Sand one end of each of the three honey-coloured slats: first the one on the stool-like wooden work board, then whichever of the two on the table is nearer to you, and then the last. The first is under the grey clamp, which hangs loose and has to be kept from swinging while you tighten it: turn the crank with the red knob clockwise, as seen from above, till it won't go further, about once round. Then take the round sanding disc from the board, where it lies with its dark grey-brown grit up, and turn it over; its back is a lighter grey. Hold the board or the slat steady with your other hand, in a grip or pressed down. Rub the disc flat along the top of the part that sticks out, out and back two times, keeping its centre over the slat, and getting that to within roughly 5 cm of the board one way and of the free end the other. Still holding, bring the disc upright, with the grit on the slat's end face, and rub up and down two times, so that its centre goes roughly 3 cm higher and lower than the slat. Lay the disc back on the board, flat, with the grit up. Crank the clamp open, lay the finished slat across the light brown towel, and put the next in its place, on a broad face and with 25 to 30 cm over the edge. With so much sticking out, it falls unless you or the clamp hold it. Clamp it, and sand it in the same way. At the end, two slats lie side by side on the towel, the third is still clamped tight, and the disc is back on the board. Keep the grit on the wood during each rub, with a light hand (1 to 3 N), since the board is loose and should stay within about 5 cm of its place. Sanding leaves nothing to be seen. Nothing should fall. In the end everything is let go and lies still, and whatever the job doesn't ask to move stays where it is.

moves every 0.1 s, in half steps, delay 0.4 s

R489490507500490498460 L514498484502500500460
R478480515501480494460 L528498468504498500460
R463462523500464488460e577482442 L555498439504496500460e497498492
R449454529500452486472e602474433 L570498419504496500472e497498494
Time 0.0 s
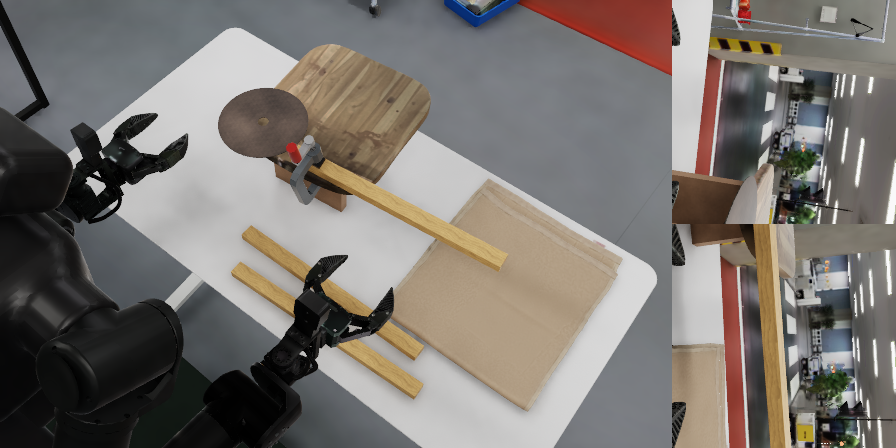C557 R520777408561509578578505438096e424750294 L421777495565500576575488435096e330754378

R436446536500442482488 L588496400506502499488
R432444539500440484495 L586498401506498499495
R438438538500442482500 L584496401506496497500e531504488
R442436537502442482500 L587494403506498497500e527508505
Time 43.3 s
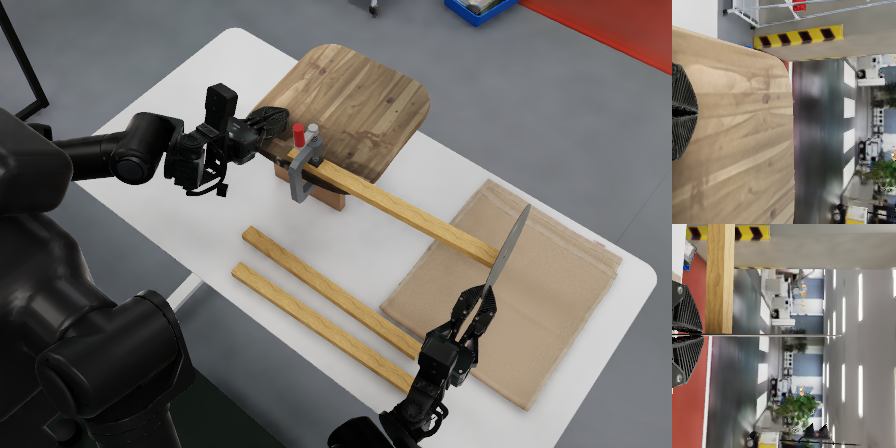C557 R565766390553498585585498447002e461746289 L476767489559533574578500438000e352746438

R499554504 L500506498
R499554504 L498506498
R499552504 L498506498
R497546504 L500506498
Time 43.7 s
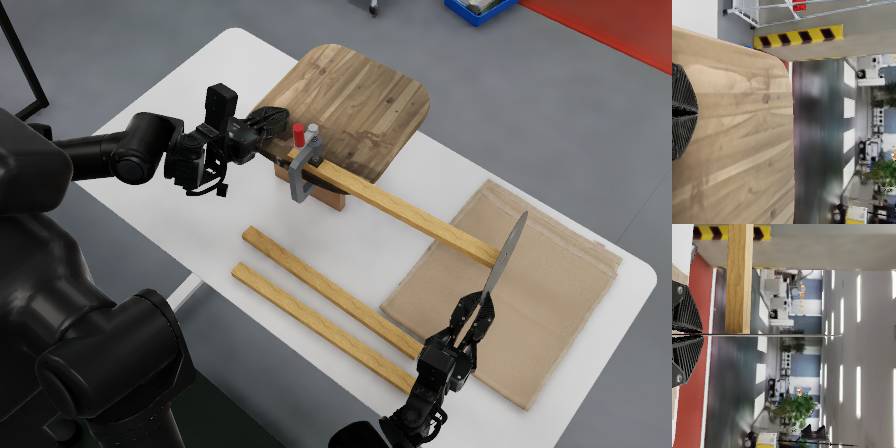C557 R565771390553497585585497447002e462747291 L476767489559533574578500438000e352746438

R497542504 L500506498
R497524504 L498506498
R497510504 L498506498
R496500502 L500506498
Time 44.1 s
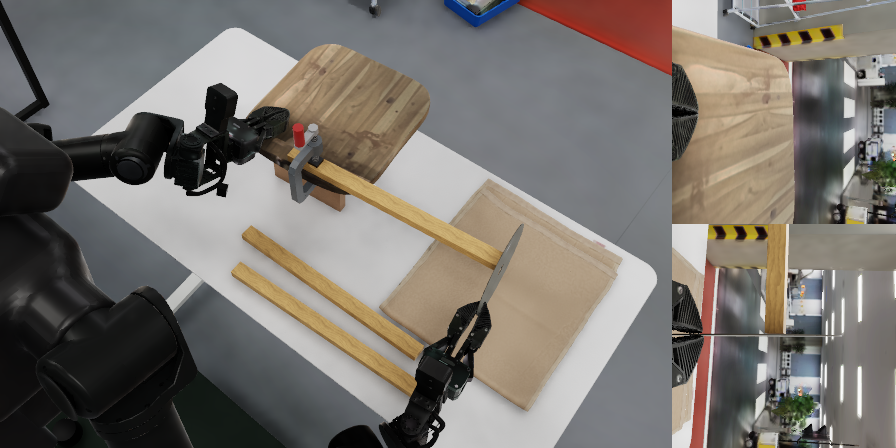C557 R565782390553497585585497447002e463750298 L476767489559533574578500438000e352746438

R496500502 L500506498
R496500502 L498506498
R496500502 L498506498
R496500502 L500506498
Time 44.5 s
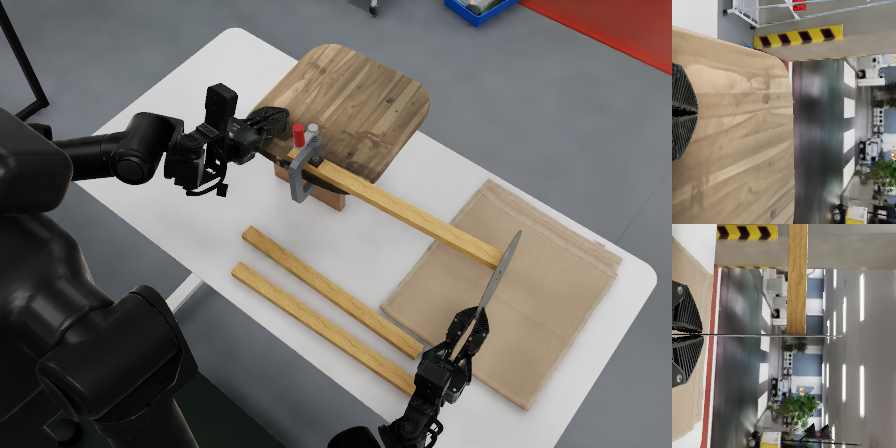C557 R565786390553498585585497447002e464751301 L476767489559533574578500438000e352746438

R496500502 L500506498
L498506498
L498506498
L500506498
L500506498
L498506498
R514492486500500502499 L498506498
R531482472502502504499 L500506498
R522462431500492502499 L496484497
R503448399500482502499 L493464495
R491444376498476500499 L461444491504502498500
R481444377498472498499 L430426491511500491500
R466440389498468498499 L399448482515496488500
R452436405498464498499 L388470474514496486500
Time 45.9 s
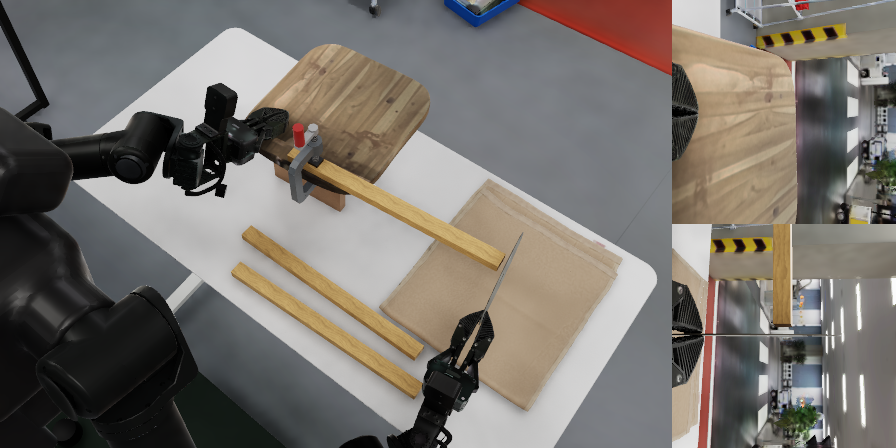C557 R565781384547497588588500453002e465748296 L475767487559535573578500437000e350745439

R426446469496458499499 L380494473513498488500
R414454523496460499499 L378502475515498488500
R400456555500458500499 L390534490517500488500e396466457
R399458559500458500499 L401564500515502488500e422476453
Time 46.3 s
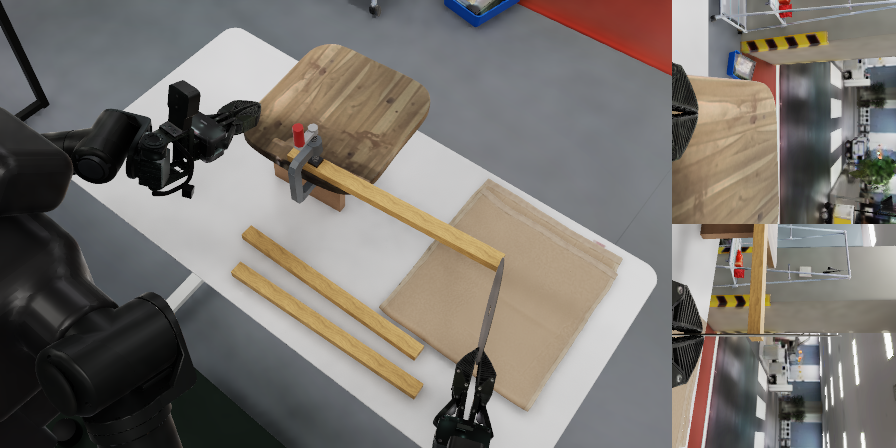C557 R557769362524497597597500476002e467739281 L460757484560527575578500438000e335742439

R399462563498460500499 L409590517513500490500
R399464563498462500499 L423590526515502490500
R397470565498468500499 L442574521511500495500
R398474567500472500499 L458552517510500497500
